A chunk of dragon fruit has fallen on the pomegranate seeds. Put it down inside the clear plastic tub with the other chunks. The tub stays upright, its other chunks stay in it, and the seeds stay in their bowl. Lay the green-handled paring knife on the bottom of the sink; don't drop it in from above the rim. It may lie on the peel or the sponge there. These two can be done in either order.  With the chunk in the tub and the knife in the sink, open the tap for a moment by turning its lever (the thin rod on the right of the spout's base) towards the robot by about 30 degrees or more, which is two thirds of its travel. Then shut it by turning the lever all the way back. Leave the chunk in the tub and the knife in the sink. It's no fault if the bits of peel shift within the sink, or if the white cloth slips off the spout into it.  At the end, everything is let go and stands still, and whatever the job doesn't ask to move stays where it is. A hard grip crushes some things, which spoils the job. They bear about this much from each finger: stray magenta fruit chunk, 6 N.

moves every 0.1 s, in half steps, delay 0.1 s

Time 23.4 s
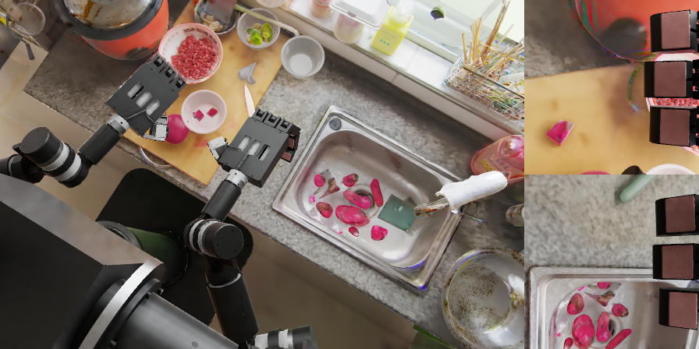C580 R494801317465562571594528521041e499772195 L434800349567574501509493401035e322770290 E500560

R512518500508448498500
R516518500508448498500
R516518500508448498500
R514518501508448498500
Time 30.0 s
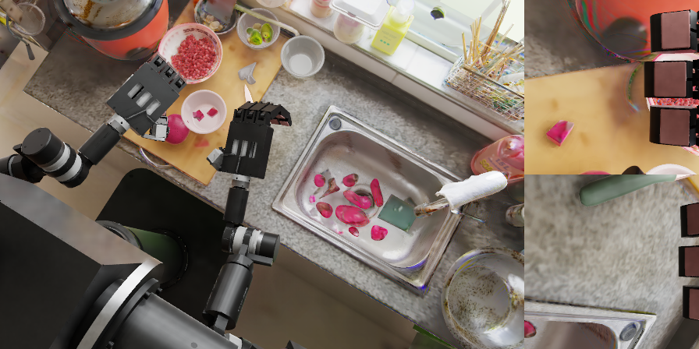C580 R493828332460558571585494552064e474763201 L434800349567575501509493401035e322768290 E500559

R506542506
R502534503
R502532503
R504530502
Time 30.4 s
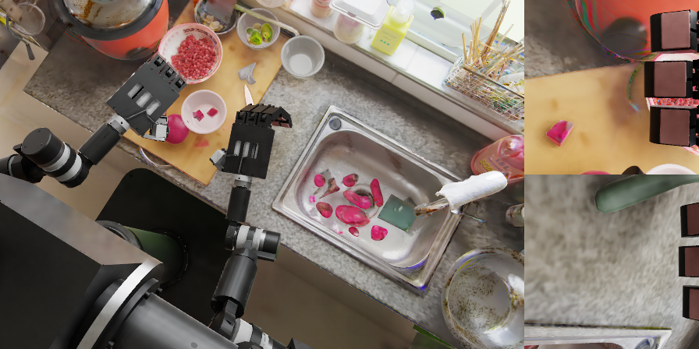C580 R494836333460558571585495552064e479763209 L434800349567575501509493401035e322768290 E500559

R516516507499504503500
R525506511498508504500
R528502511498508501478
R528502511499508503478
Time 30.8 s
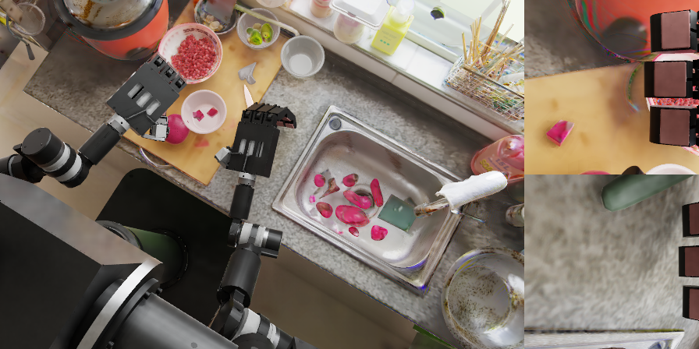C580 R498839335462558572587496549051e482763214 L434800349567575501509493401035e322768290 E500559

R525502511498508504500
R522502510498506501500
R510500506
hold
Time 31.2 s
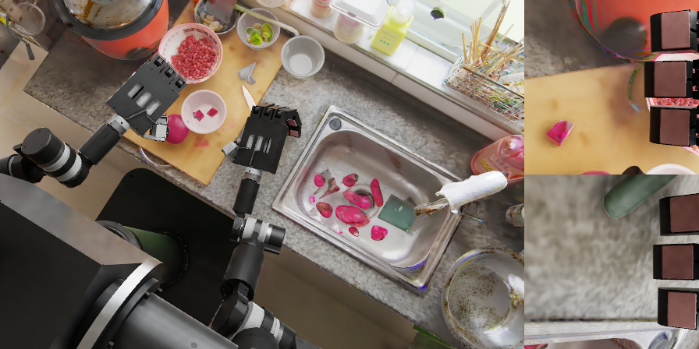C580 R503840337465558573589498545041e484762217 L434800349567575501509493401035e322768290 E500559

hold
hold
R500500500500500500491
R500500500500500500491
R500500500500500500487
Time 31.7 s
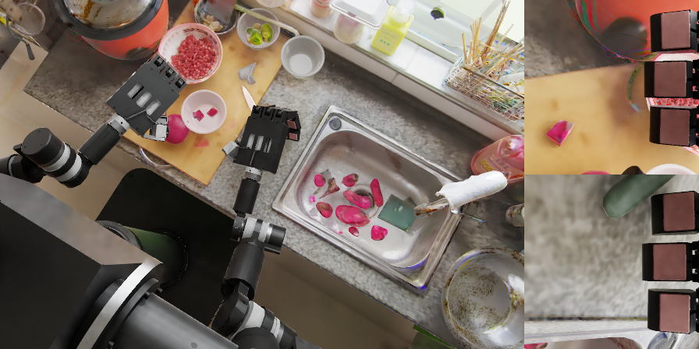C580 R503840337465558573589498545032e484762217 L434800349567575501509493401035e322768290 E500559

R500500500500500500486
hold
hold
hold
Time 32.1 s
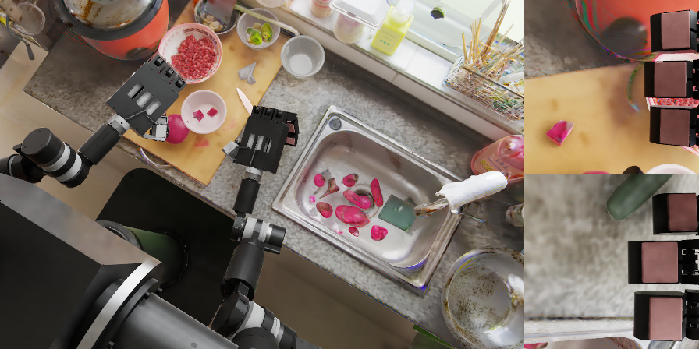C580 R503840337465558573590498545018e484762217 L434800349567575501509493401035e322768290 E500559

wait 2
R500488500
R500478500
R500460500
R500444500
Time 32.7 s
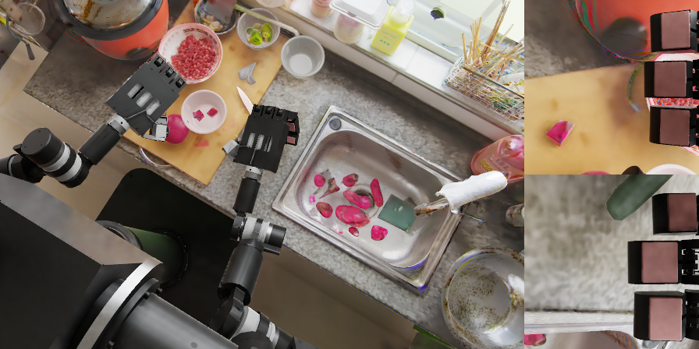C580 R503836337465558573590498544018e481762214 L433800349567575501509493401035e322768290 E500559

R499456498
R499470498
R499486498
hold
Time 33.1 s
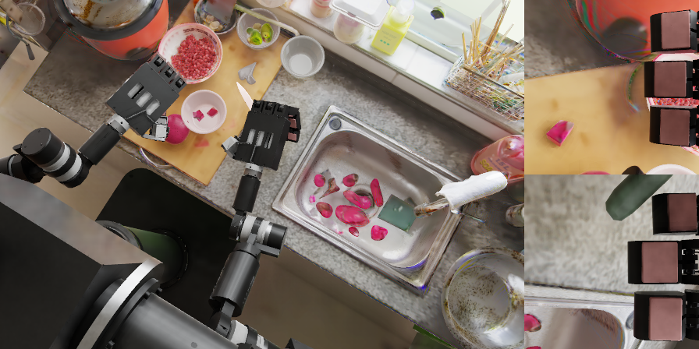C580 R503828337465558573590498544018e476762207 L433800349567575501509493401035e322768290 E500559

hold
hold
R512500493 L489494502
R526500485 L480490505
R552500466 L466486506
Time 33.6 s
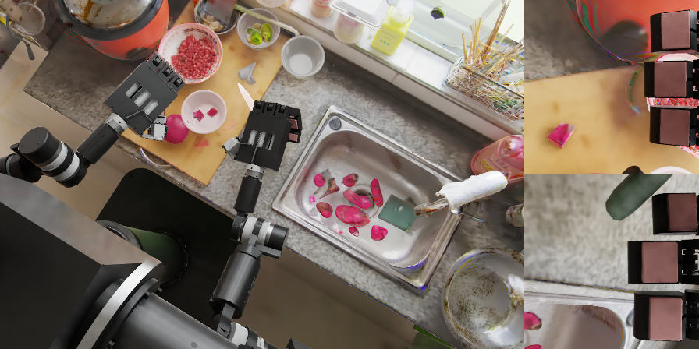C580 R505827336465558573590498544018e477763205 L432799349567574501509493401035e320769290 E500559

R573502451 L455480506
R596504438502500496500 L450478509
R608502431 L450480509e453506530
R614504425501500497500 L462486506e464506538
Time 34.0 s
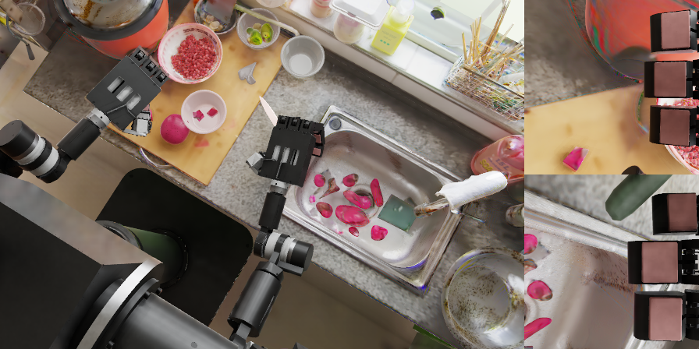C580 R522827325465557574589498545018e486766194 L422795351567574501509493401035e312769291 E500559

R614502425502500496500 L475488505
R616502426 L488494503
R616504426501500497500
R606514432499500498500 Le500504528
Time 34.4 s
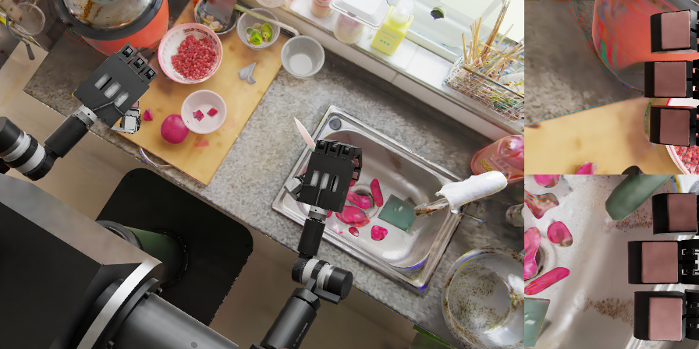C580 R546827310465556575589496545018e501768181 L418793351567574501509493401035e307770295 E500560

R604526436493502500500 Le501504532
R584542450488500503500
R570556461484498505500
R560574468477500509500
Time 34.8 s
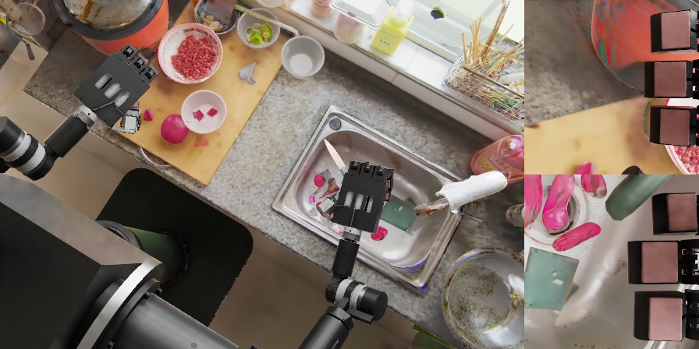C580 R566835297464560571589501545018e515767176 L418792351567574500509493401035e307770298 E500559

R550586475474500511500 Le502504531
R546588479471498510500 Le502504534
R544588483469498511500
R533586485471498513500
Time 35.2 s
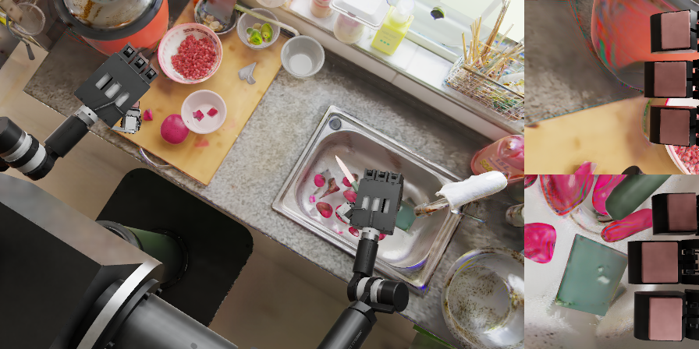C580 R576854290457570558588519543018e528765182 L418792351567574500508493401035e307770302 E500559

R523584484472496515500
R514568489477496512500
R509554492483498510500 Le503502528
R502538496490498506500 Le504502530
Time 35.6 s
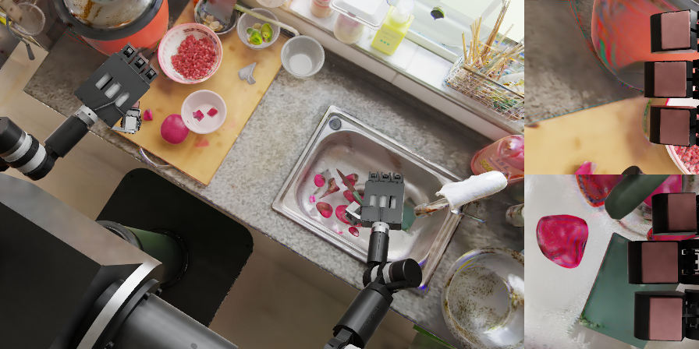C580 R580872287448575542584536540018e538763196 L418793351567575500509493401035e307770303 E500559

R503526501495500503500
R500522500498500504500
R500522500498500504500
R499512503
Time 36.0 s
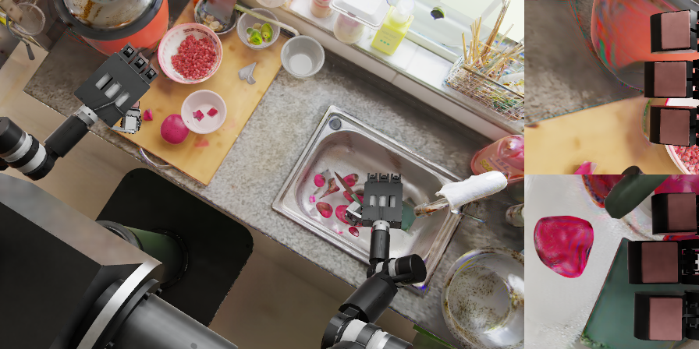C580 R580878286446575538583540539018e540760208 L418793351567574500508493401035e307770305 E500559

Le503500517
Re499502491 Le502500515
Re499502491
hold
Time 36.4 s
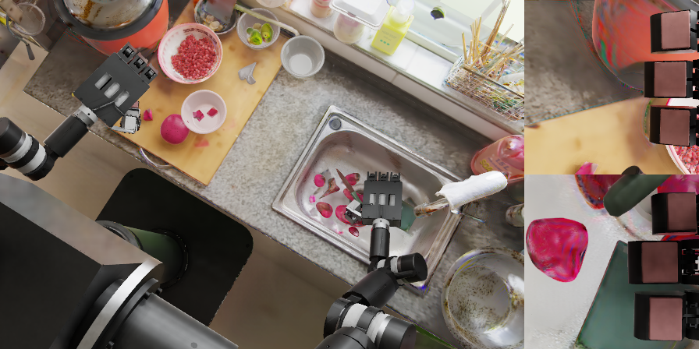C580 R580879287445574538582541539018e541758215 L418793351567574500509493401035e307770307 E500559

hold
hold
hold
hold
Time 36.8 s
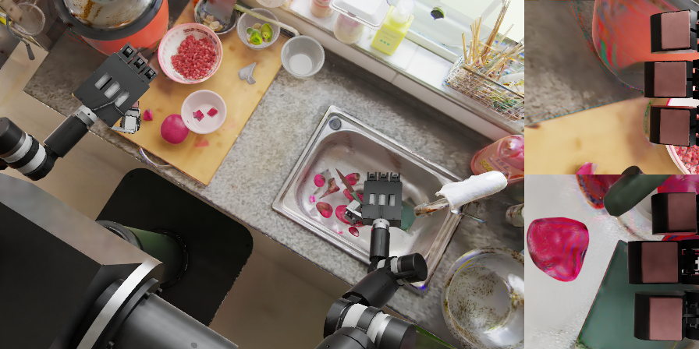C580 R580879287445574538582541539018e541758214 L418793351567575501509493401035e308770307 E500559

hold
R499500498500500500516e499504487
R499500498500500500516e499504487
hold
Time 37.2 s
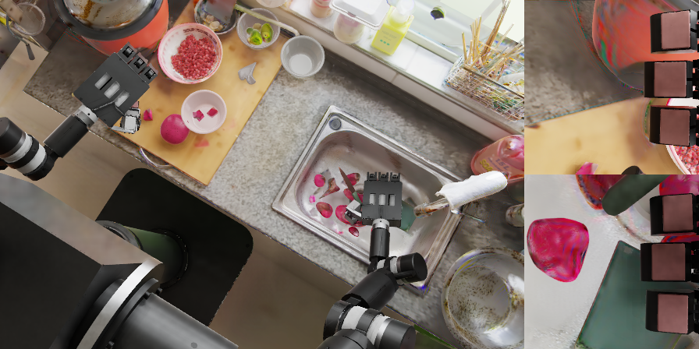C580 R580879287445574538582541539031e541759213 L418793351567575501509493401035e308770307 E500559

hold
hold
hold
hold
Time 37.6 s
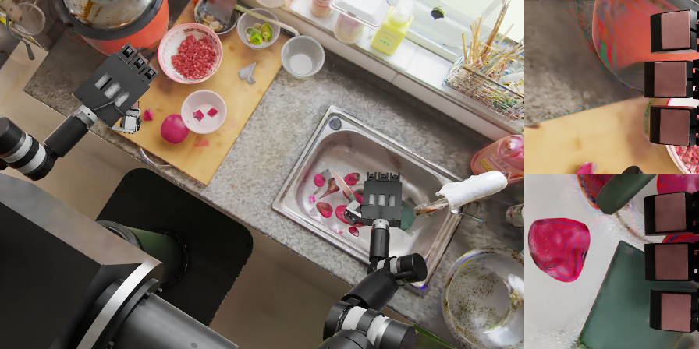C580 R580879287445574538582541539032e541759212 L418793351567575500509493401035e308770307 E500559

R500486500502500499500
R500472500502502496500
R507446491508504493500
R506426490514502492500
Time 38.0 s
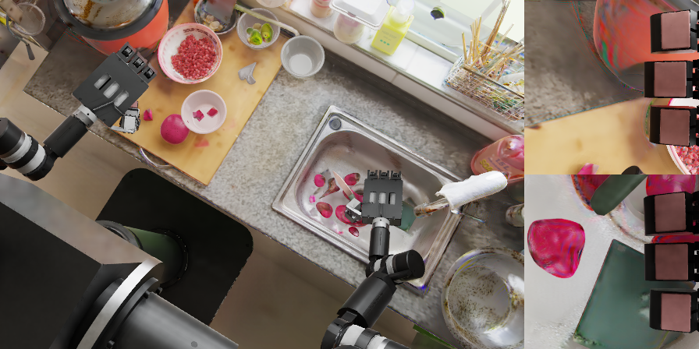C580 R580874288447574540583539539032e539762201 L417793351567575501509493401035e307770307 E500559

R512422465519504493500
R516418449521506497500
R515416435519508496500
R509412432519508496500e467484389
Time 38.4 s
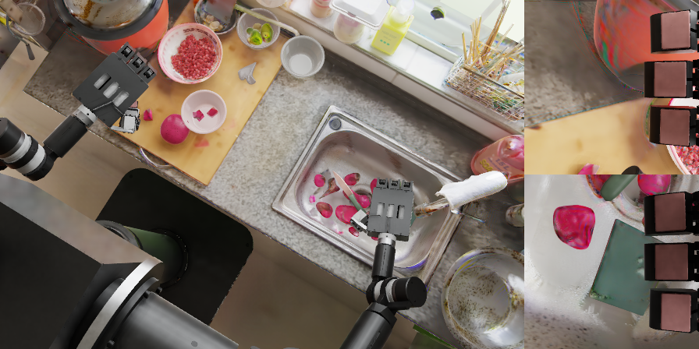C580 R582856281451570552586529541032e536762176 L417793352567575501509493401035e307770307 E500559

R507414429517508497500
R509416429515508498500
R515420435513506499540
R525426444512504497540
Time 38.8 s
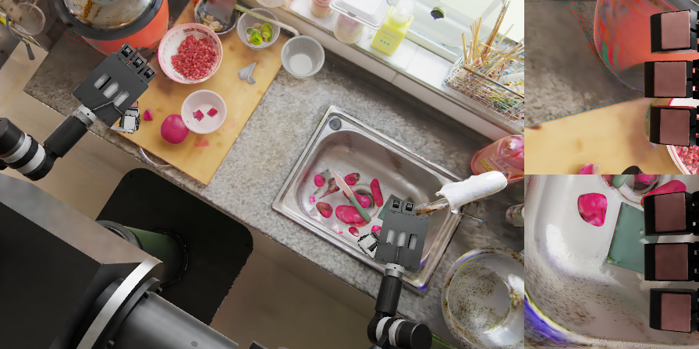C580 R585836267456563564589522539046e531757155 L417793352567575501509493401035e307770307 E500560

R535436449509504499522
R547442454507504500510
R557444464507502500500
R563446472505502501500
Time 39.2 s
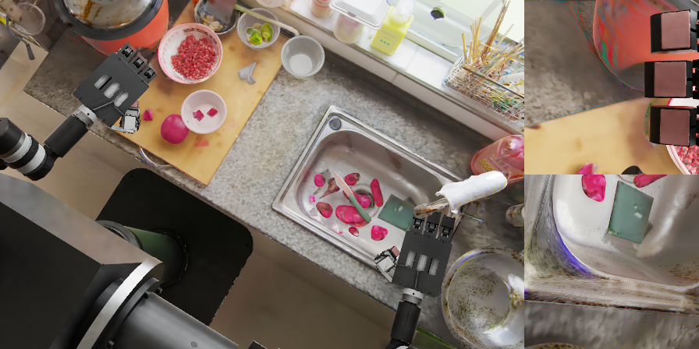C580 R593822256458558570590519538083e532750143 L418793352567575501509493401035e307770307 E500560

R575438477507500500500
R582432481508500502500
R581436487507500500500
R573440494507500500500
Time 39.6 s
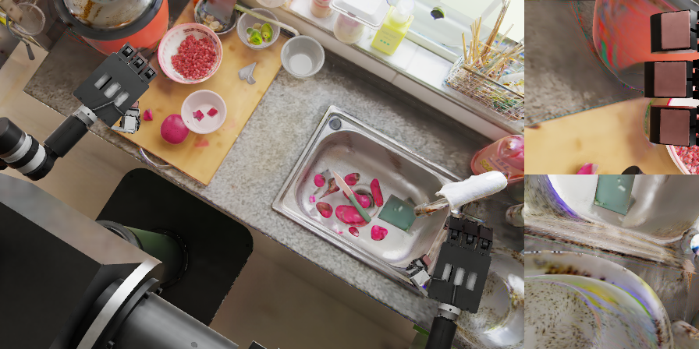C580 R609808252457553574590519539082e542743140 L418793352567575501509493401035e307770307 E500560

R551458495
R533474497503500498500
R513488499e501502506
R504496500
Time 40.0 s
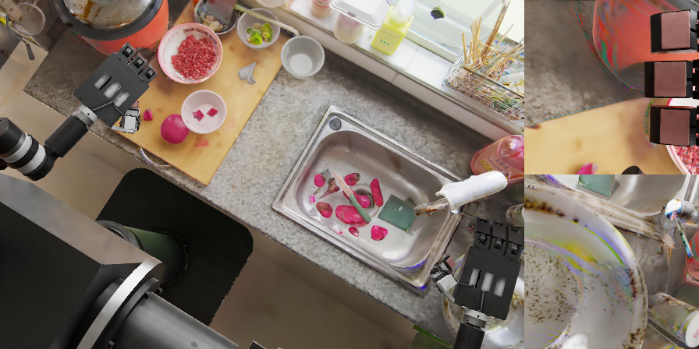C580 R619800251457550575590518539082e547740141 L418793352567575501509493401035e307770307 E500560

hold
hold
hold
R512502509500500500460
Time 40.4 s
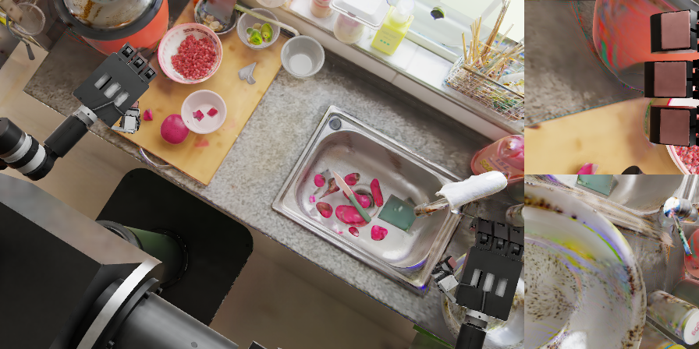C580 R619800251457550576590517539082e548740142 L418793352567575501509493401035e307770307 E500560

R524506516500500500460
R545510529
R564512541
R572510546
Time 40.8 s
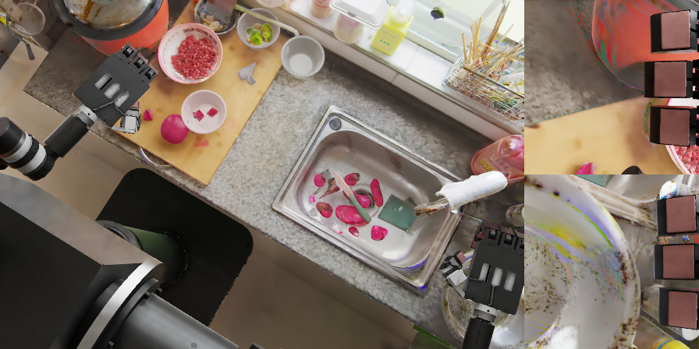C580 R626802254458550576590518539042e552742149 L418793351567575500509493401035e308770307 E500559

R574512546
R571512548
R568512548
R544514546
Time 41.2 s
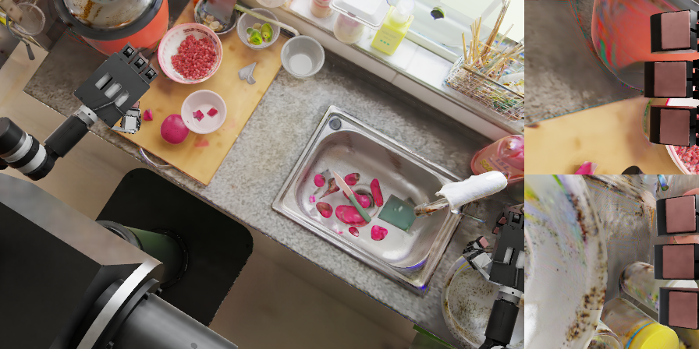C580 R642805263458550575590518539042e561744167 L418793351567575500509493401035e308770307 E500559

R519522540
R492528530
R478526525
R474526518
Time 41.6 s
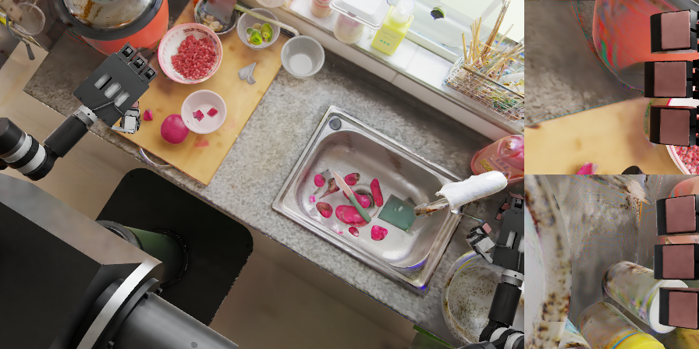C580 R644811272457550575590517539042e565744181 L418793351567575501509493401035e307770307 E500559

R477524516
R479520508501500502489
R480514502501500502489
R483508494
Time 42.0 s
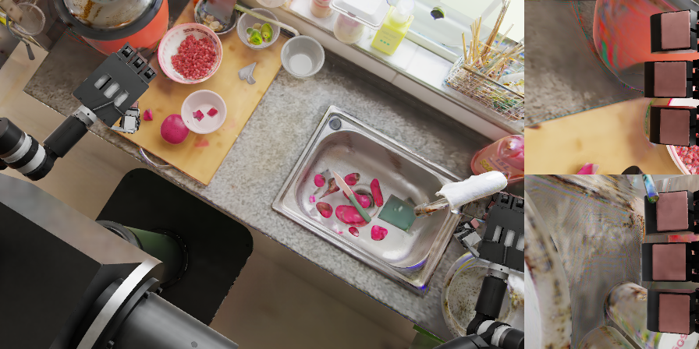C580 R639815275457549576590518540030e563747183 L417793351567575501509493401035e307770307 E500559

R482502490
R480504486
R479506484
R480508486
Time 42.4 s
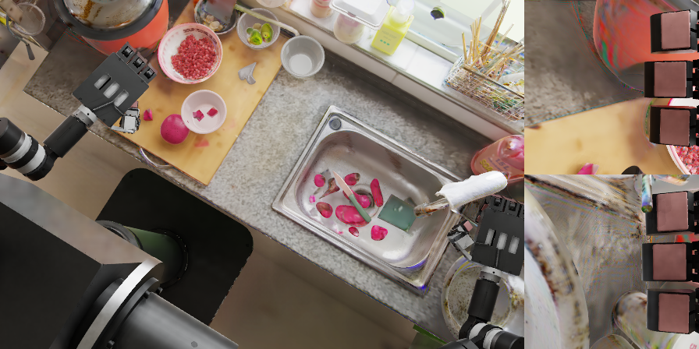C580 R635816273457549576590518540030e560749178 L417793351567575501509493401035e307770307 E500559

R481510488
R482510490
R483508491
R491504496
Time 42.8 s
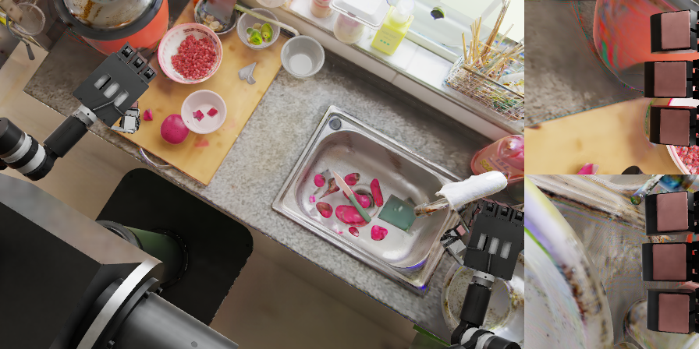C580 R631818270457549576590518540030e557750174 L417793351567575501509493401035e307770307 E500559

hold
hold
hold
R508498502
R517496501
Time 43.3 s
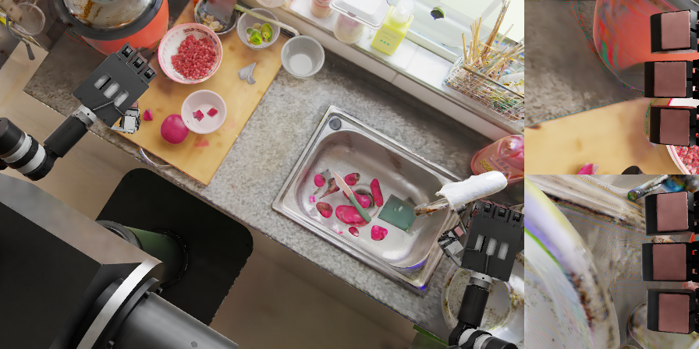C580 R631818270457549576590518540030e556750174 L417793351567575501509493401035e307770307 E500559

R522494506
R523494507
R521494511
R520496514
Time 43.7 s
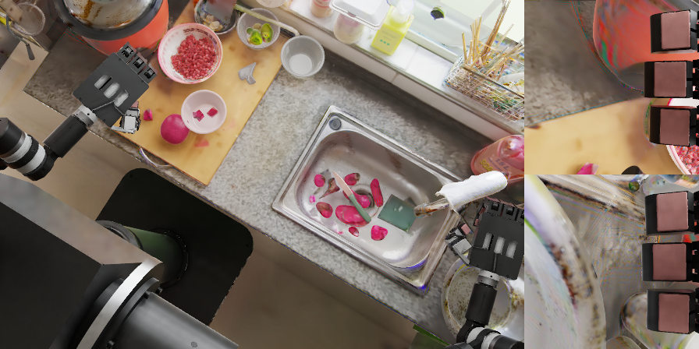C580 R635817271457549576590518540030e560749178 L418793351567575501509493401035e307770307 E500559

R518498515
R515498517
R512498516
R512498516
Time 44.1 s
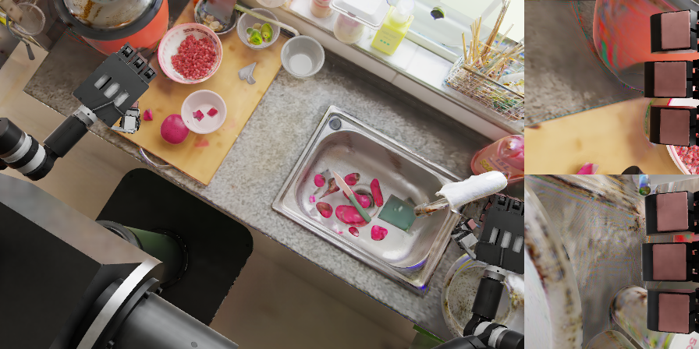C580 R639817274457549576590518539030e563747184 L418793351567575501509493401035e307770307 E500559

R510498513
R506500510
R502502508
R502500508
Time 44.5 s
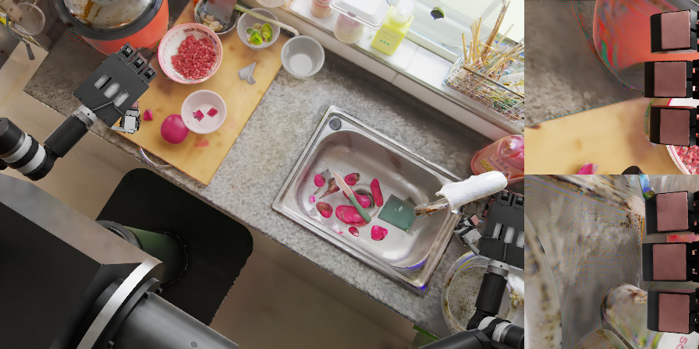C580 R640817277457549576590518540030e565746188 L418793351567575501509493401035e307770307 E500559

R502500503
hold
hold
hold
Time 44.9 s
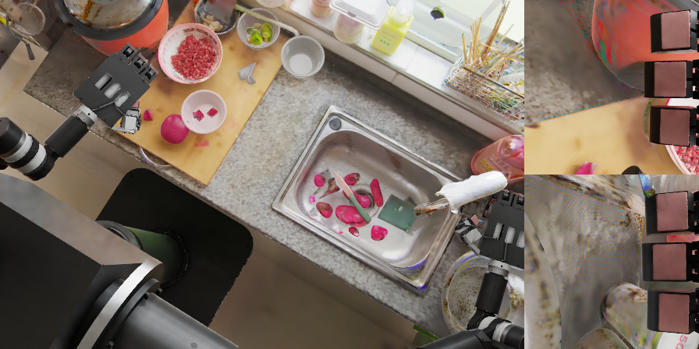C580 R641816277457549576590518539030e565745188 L418793351567575500509493401035e308770307 E500559

hold
R500498496500500500513
R498494489500500500513
R511484484
R524474481
R529466478
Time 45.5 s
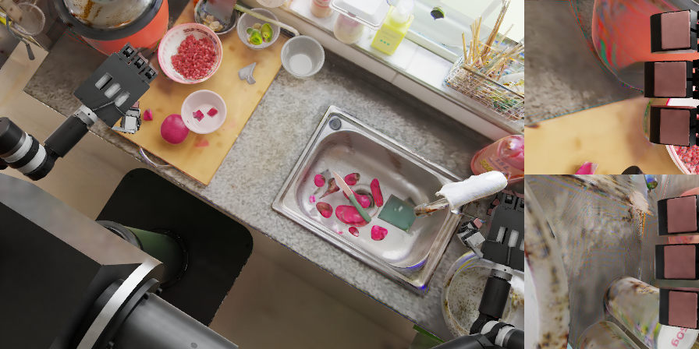C580 R642814274457549576590518539042e565745185 L418793351567575500509493401035e308770307 E500559

R528462474
R509464469500500500540
R488472465500500500540
R458482457499500498512
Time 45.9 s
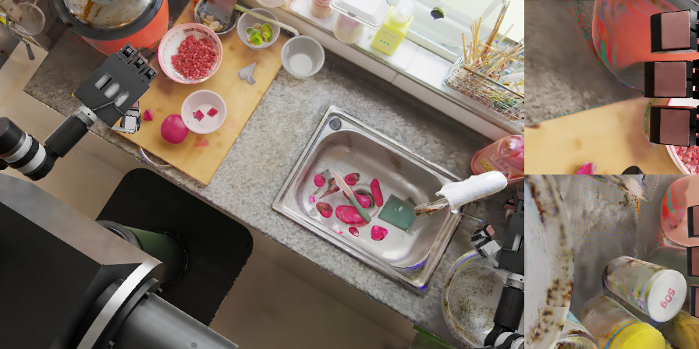C580 R645806269457549576590518539077e565743176 L418793351567575501509493401035e308770307 E500559

R435488453
R424492450
R426490451
R428492450
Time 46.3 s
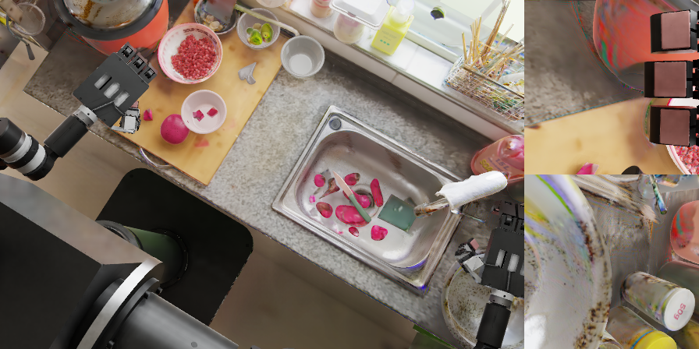C580 R632802260458549576590517539082e556744157 L418793352567575501509493401035e307770307 E500559

R431492450
R448496463
R467500476
R485498490
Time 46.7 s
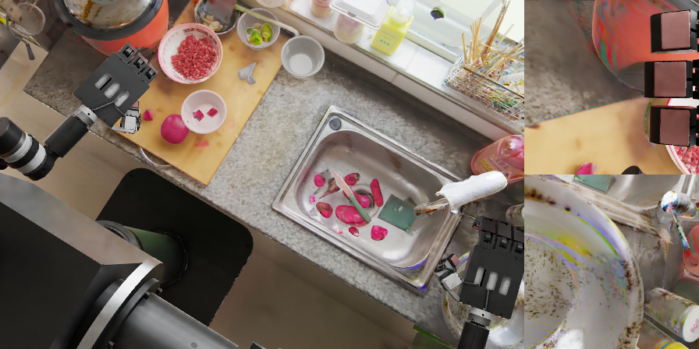C580 R620800251458549576590517539082e548741143 L418793351567575500509493401035e308770307 E500560

R496500498
hold
hold
hold
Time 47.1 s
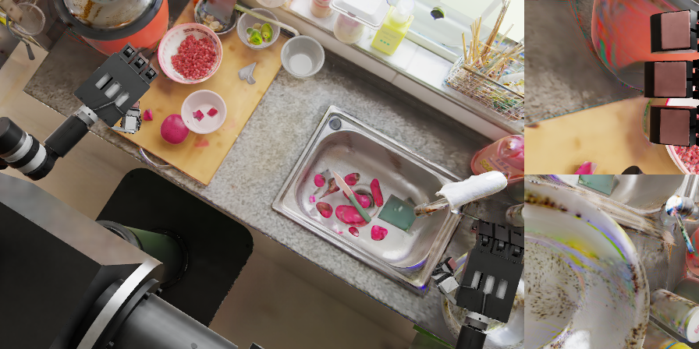C580 R619800250458549576590518539082e547741141 L418793351567575500509493401035e308770308 E500560

hold
hold
hold
hold
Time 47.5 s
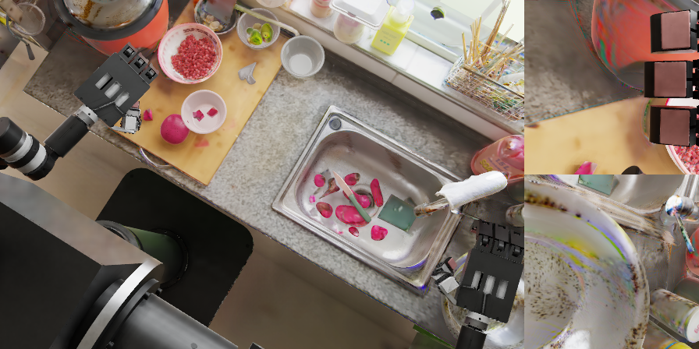C580 R619800250458549576590518539082e547741141 L418793351567575500509493401035e308770308 E500560

hold
hold
hold
hold
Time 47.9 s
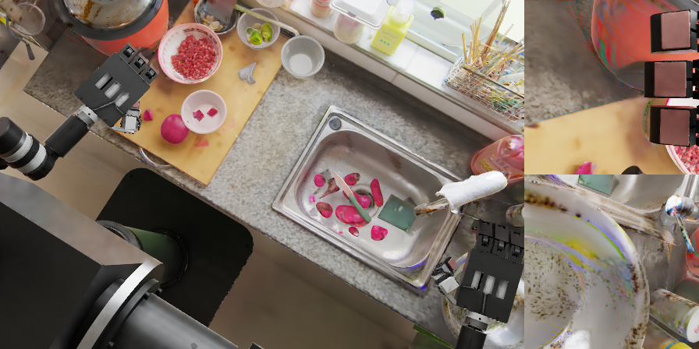C580 R619800250458549576590518539082e547741141 L418793351567575500509493401035e308770308 E500560

hold
hold
